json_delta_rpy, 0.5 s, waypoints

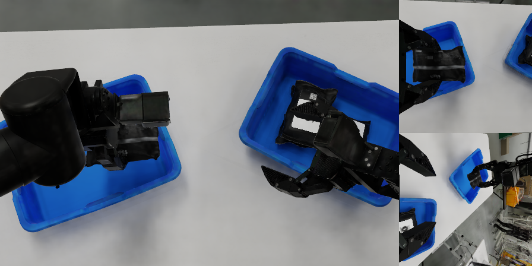R 414 -104 218, 47 62 -62, 86 -49 17, 102. L 440 163 142, 10 -13 -99, -100 -2 -9, 65. Camera 138 27 1024, 34 -1 -94, -3 -100 0

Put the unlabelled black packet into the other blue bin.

{"right": {"position": {"x": 1.8, "y": 37.6, "z": 7.4}, "rotation": {"roll": -3.1, "pitch": -1.3, "yaw": 17.0}}, "left": {"position": {"x": 2.5, "y": -130.4, "z": 23.9}, "rotation": {"roll": -5.6, "pitch": -5.7, "yaw": -12.7}, "grip": 0.50}}
